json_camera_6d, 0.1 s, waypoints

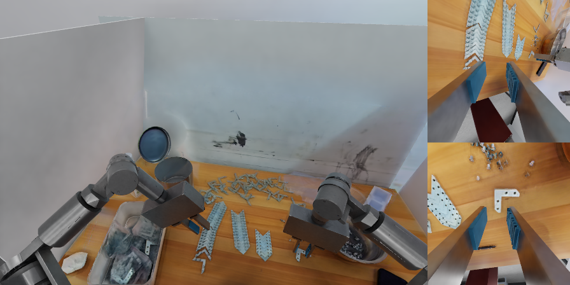R 274 335 633, -1 81 59, 90 26 -34, 28. L -38 250 601, 56 66 49, 83 -46 -33, 28. Base. Camera 691, 1 -81 -59
{"right": {"position": [0.274, 0.335, 0.633], "rotation": [0.426, -0.527, 0.736, 0.905, 0.261, -0.337], "gripper": 0.028}, "left": {"position": [-0.038, 0.250, 0.601], "rotation": [-0.005, -0.592, 0.806, 0.826, -0.457, -0.331], "gripper": 0.028}, "base": [0.000, 0.000, 0.000]}

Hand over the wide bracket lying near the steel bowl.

{"right": {"position": [0.276, 0.343, 0.643], "rotation": [0.425, -0.527, 0.736, 0.905, 0.262, -0.335], "gripper": 0.028}, "left": {"position": [-0.038, 0.249, 0.601], "rotation": [-0.004, -0.593, 0.805, 0.826, -0.456, -0.332], "gripper": 0.028}, "base": [0.000, 0.000, -0.001]}
